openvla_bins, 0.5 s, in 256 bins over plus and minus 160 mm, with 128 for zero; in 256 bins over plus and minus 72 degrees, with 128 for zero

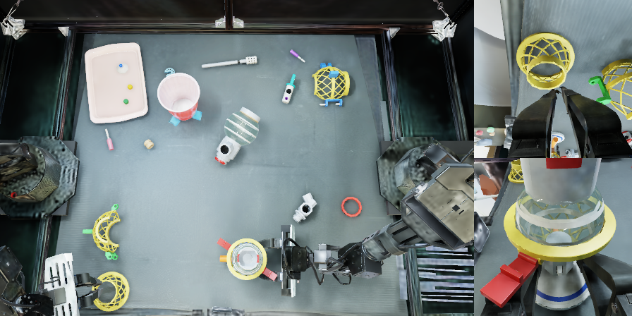R 24 231 868, -97 4 25, 3 -96 27, 32. L -297 274 811, 24 17 95, -26 -94 24, 0. Camera 934, 1 -27 -96

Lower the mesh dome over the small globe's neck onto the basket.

128 128 128 128 128 128 0 128 128 127 128 128 128 0
